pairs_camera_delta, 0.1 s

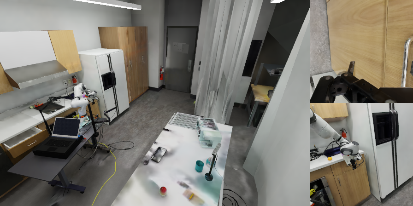R -1354 15 3065, -49 70 53, -78 -62 10, 88. Camera 1543, 0 -88 -48

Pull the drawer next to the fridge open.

position x=-5 y=+5 z=+10 rotation rx=+0.7 ry=-0.2 rz=+0.6 grip=+1
